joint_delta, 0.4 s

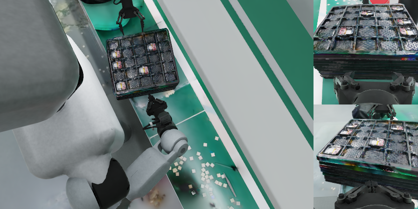R joints 96 -73 -161 112 -24 -10 -73, 230 35 69, 2 80 -61, 100 -3 0, 0. L joints 156 24 -69 -74 -36 -43 48, 296 334 67, -19 -69 -69, -96 27 0, 89. Camera 151 -199 1144, 8 16 -98, 89 -45 0

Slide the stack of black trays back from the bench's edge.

R504491498489505514505501 L495496500479508515493501
